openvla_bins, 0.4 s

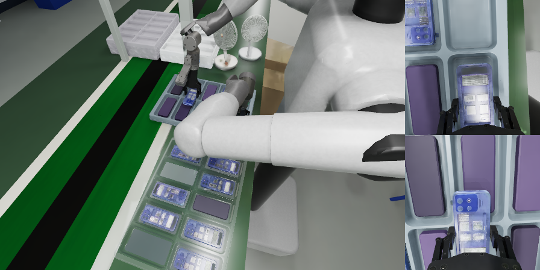R -55 -207 951, -7 72 69, -94 -27 19, 55. L 166 -79 869, 9 33 94, 96 23 -17, 55. Camera 714, 0 -58 -81

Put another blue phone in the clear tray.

126 147 112 127 142 146 50 108 149 107 127 113 109 51
